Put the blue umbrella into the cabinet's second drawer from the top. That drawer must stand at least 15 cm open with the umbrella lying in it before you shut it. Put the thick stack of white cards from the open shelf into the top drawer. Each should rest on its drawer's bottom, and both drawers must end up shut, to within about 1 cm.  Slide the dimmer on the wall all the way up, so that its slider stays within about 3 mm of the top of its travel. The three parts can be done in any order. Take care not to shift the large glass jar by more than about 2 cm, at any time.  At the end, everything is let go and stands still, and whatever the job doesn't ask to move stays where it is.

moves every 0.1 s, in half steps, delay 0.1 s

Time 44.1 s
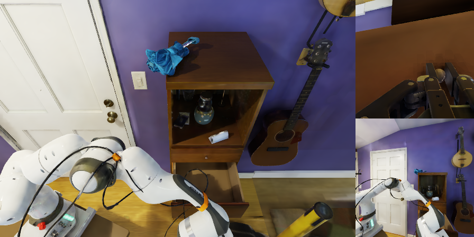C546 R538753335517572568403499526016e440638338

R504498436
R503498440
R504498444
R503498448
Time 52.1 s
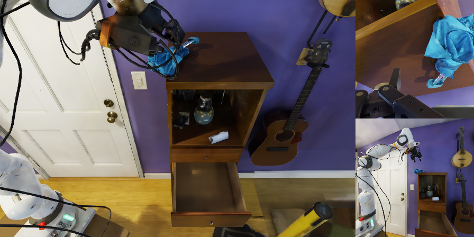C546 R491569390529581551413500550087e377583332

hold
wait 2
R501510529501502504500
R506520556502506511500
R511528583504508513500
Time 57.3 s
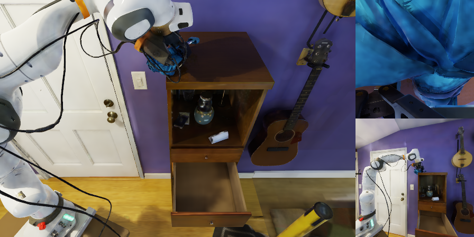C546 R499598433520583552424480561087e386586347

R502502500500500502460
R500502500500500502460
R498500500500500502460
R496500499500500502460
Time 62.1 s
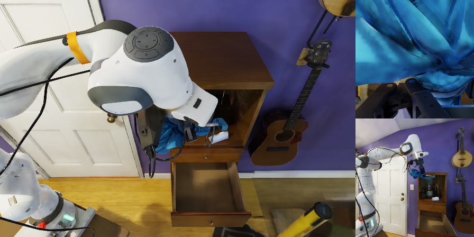C546 R510617352523592532477473593048e378583329

R535572486494518499490
R539582485494520499490
R535570486492516499490
R537576488492516499490
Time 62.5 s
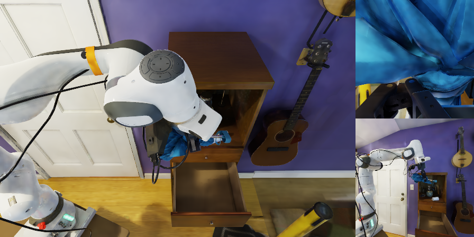C546 R514628351523593530486473595048e380583330

R537578488492516499490
R541586489492518499490
R532568490494514499490
R534572492494514499490
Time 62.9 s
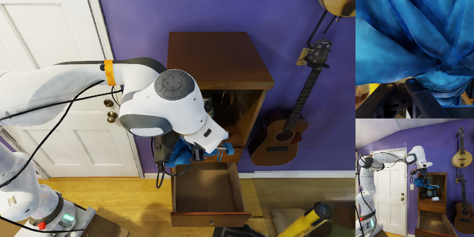C546 R519640350522594526494475597048e383584332

R536572494494514497490
R540582495496514497490
R533564498496512497490
R535568500498510498490
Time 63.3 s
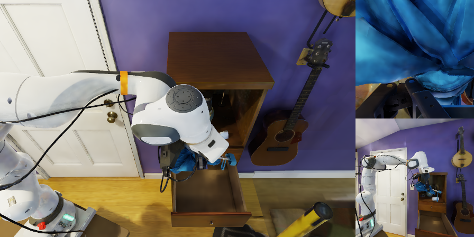C546 R522651349522595522501477597048e388586335

R536570503499512496490
R540580503499512496490
R532562502499510496490
R532566504498508498490
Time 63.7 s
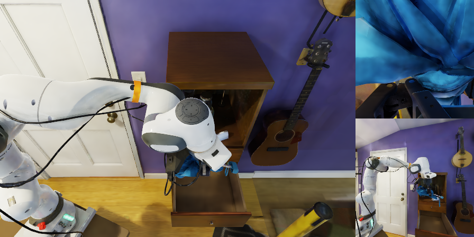C546 R527662349521596520507478597048e393588338

R535568506499508496490
R539576507499508496490
R541586509499510496490
R543592510496510497490
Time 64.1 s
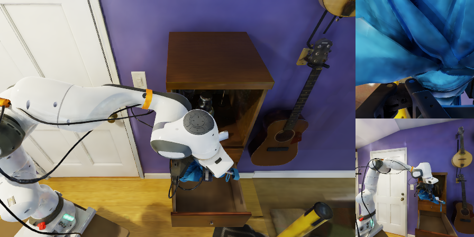C546 R530671349520596519511478597048e397590341

R543594512496508497490
R535566510497506495490
R537564511499506496490
R539562511499506494490
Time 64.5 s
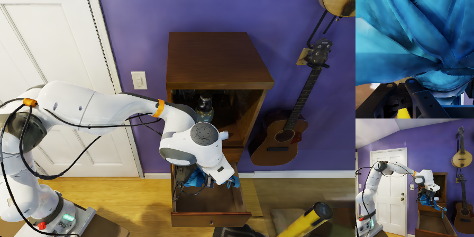C546 R534687350519597517516480597048e405595346

R543566512499506494490
R541578511499504494490
R537586511499504496490
R535582508497502493490
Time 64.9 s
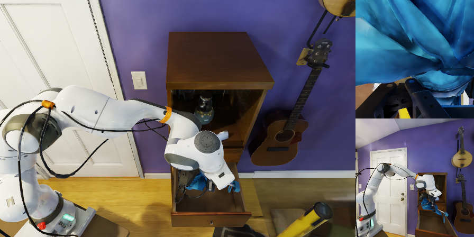C546 R537698351519597516520480596048e411599349

R530584505497500493490
R525584507497498491490
R521576506499496492490
R519578506499494492490
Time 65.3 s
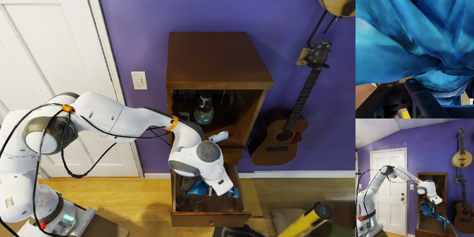C546 R539711352519597515523481595048e416604351

R516580503499494492490
R516570503499494492490
R515574507499492492490
R514576511499490492490
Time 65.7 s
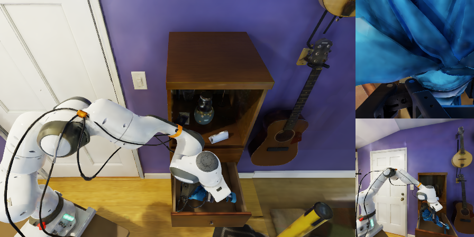C546 R539726352518597515523481595048e421610353

R516554511497492491490
R517542528497482491490
R518532544497472491490
R520528557500466490490
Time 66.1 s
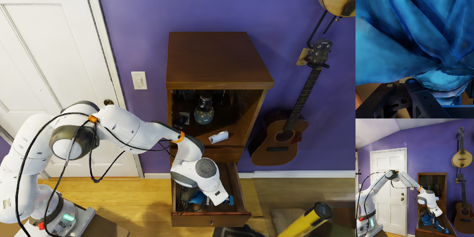C546 R539736353518597515521481596048e425615353

R518530560499464492490
R516540556499464492490
R517546550499466494490
R518548544499470492490
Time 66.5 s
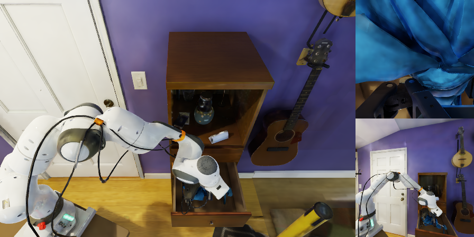C546 R539742362515597519504480598048e428619354

R521548538499474492490
R521548530499478492490
R522544524499482492490
R523538518500486490490
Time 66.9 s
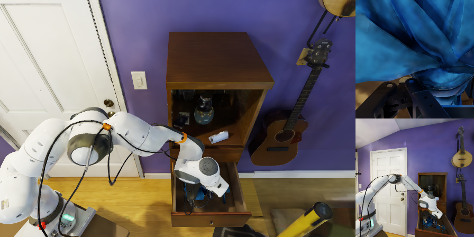C546 R539751367512597521494480598048e431625355

R522522514500488490490
R520516512500490490490
R518510511500492490490
R518508511500492490490
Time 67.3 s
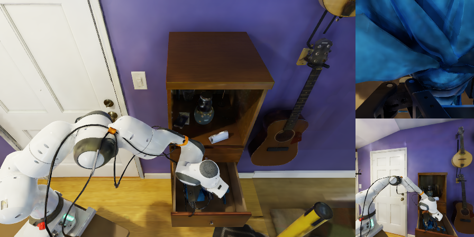C546 R540756368512597521491480598048e433629355

R516510511499492492490
R516510511499492492490
R516512511499492492490
R514514511499492492490
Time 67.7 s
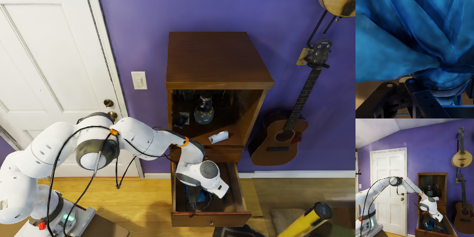C546 R540758369512597521490480597048e434631355

R510512510499494492490
R508510510499494492490
R509508508499494492490
R509506508499494494490
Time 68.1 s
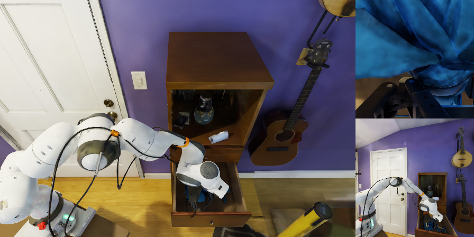C546 R541759369513597522489480597048e434632355

R509504508499494494490
R509504508499494494490
R507502507499496494490
R503502505
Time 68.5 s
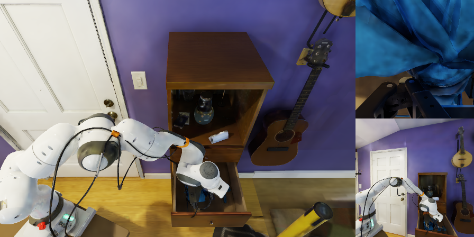C546 R542759370514597522487480597048e434632355

hold
hold
hold
hold
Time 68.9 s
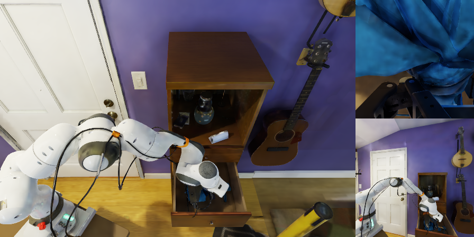C546 R542760370515596522486480597048e435632355

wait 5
R498498498500500500526
R498498498500500500526
R498498498500500500526
R498496500500500500519
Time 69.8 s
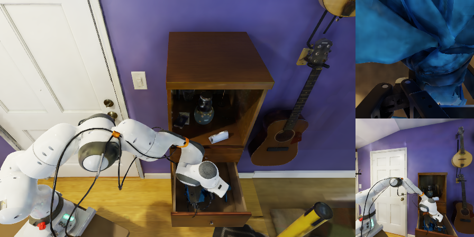C546 R542760370515596522486480597059e435632355

R498496500500500500510
hold
hold
hold
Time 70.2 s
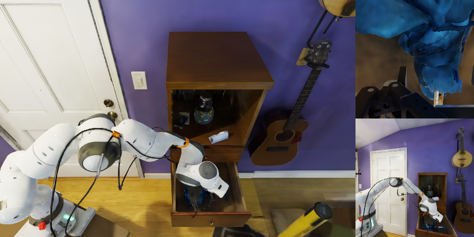C546 R542760370515596522486480597074e435632355

hold
hold
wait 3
R496460497
R493420495
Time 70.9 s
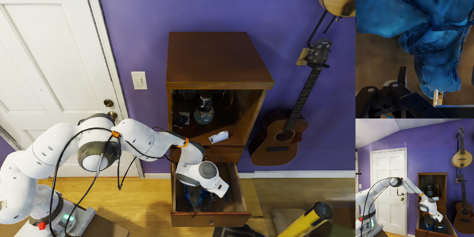C546 R542759370515596522486480597074e434631355

R487380492
R476356487
R461356481497498506500
R451364479497496506500
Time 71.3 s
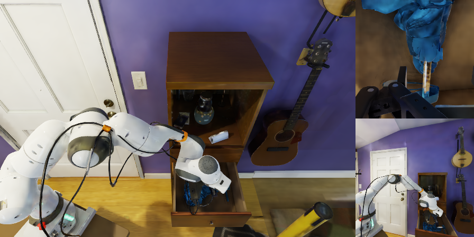C546 R543744370518596523485479597074e430622353

R441388467498492502462
R435408458498486500462
R427432442501476494465
R423446431502468490475
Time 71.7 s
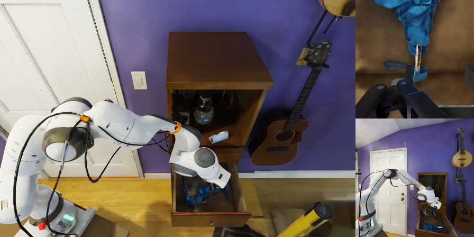C546 R538726366519595525480479596056e421609350

R437464442504474491485
R441466443506472487494
R443466445509468483500
R458474462506476487500
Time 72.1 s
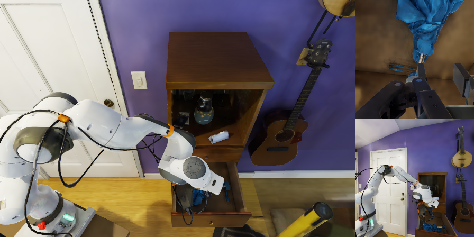C546 R529720357520594529464479591036e414601344

R461474456507474485500
R465474455507472483500
R469478450510468479500
R470480442510464479500
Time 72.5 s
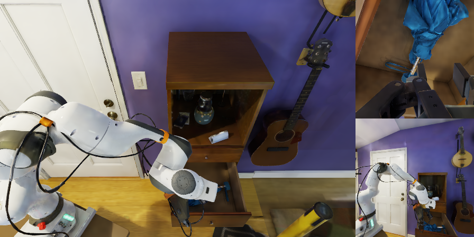C546 R523717350522591535449480584036e409596338

R477486439512462480500
R482488442514458480500
R494496444514456478500
R502502443514454476500
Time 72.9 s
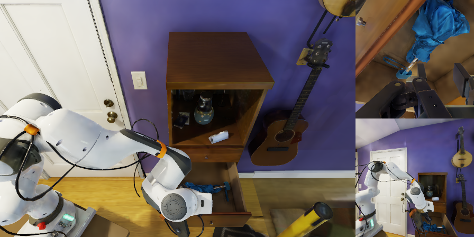C546 R518716340524587543432483571036e406594333

R514508446514454476500
R526516446514454476500
R539526444516454477500
R549536442517452475500
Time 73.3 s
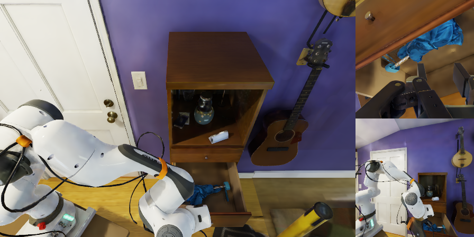C546 R515716332523582552417489555036e407595328

R555548445514456476500
R558558450514460480500
R561570466511470486500
R561574479510478490500
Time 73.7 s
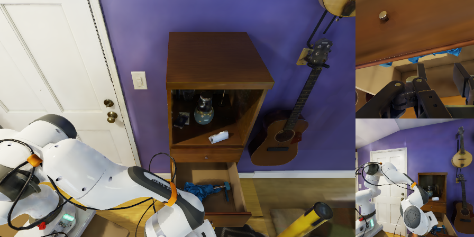C546 R518722323519577561406497533036e415602321

R552560491509486494500
R549554499507492497500
R545548500507496497500
R543542500506498499500
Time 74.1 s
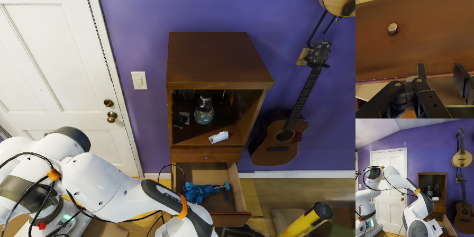C546 R522731322517575564403500526036e422610318

R539540497
R536536494
R534532494
R532530494
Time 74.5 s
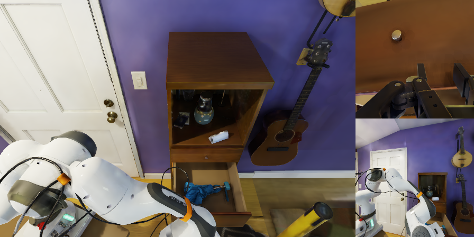C546 R524735323516575565403500525036e425613317

R531528496
R531528496
R531528496
R530522493
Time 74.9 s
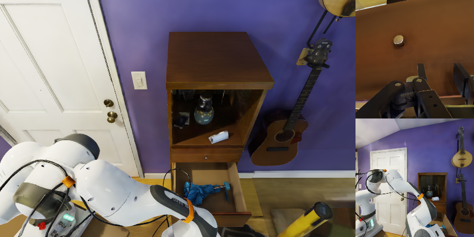C546 R525737323516574565403499525036e427615317

R528518493
R526514492
R524512492
R524510492
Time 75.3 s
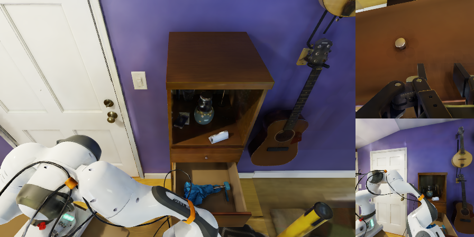C546 R526739323516574565403499525036e428617317

R520510493
R515508497
R508502499
R504498503
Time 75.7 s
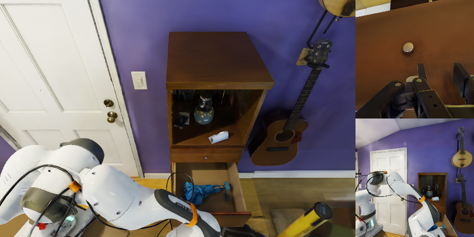C546 R529741322517574565403500525036e429619316

R500494502
R498494502
R496496501
R494496501
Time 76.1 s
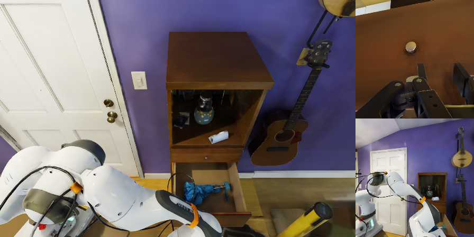C546 R529741322517573566403500525036e430620316

R494498501
R494498501
R494498501
R494498501
R494498501
R494498521
R494498544
R495496572
R498496591
R497496603
R497496615
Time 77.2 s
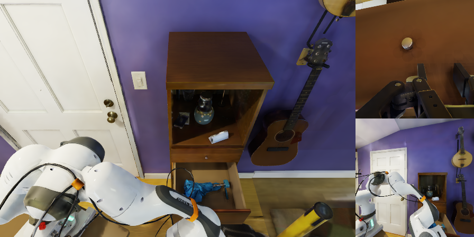C546 R529741329516572567403499524036e430619318

R497496617
R498496613
R498496611
R498496609
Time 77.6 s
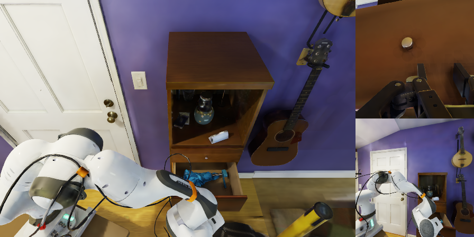C546 R529741345516572567403499523036e429617324

R497496605
R497496605
R497496607
R497496605
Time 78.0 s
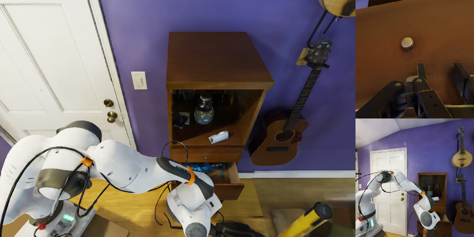C546 R529741359516572567403499523036e429616329

R497496607
R497496605
R497496597
R498496579
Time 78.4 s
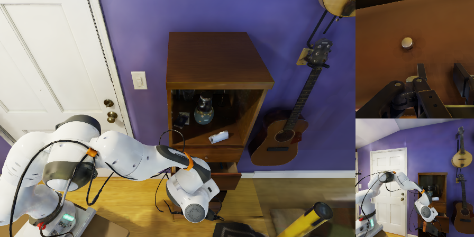C546 R529741374516572567403499524036e429616334

R498496565
R501498553
R500498545
R502498535
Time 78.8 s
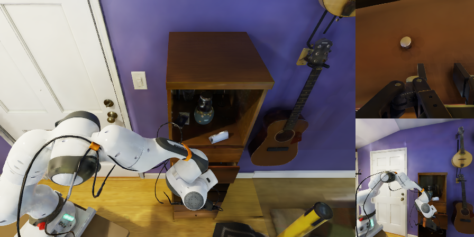C546 R528740383516572567403499524036e429616338

R502498535
R502498533
R502500533
R504500535
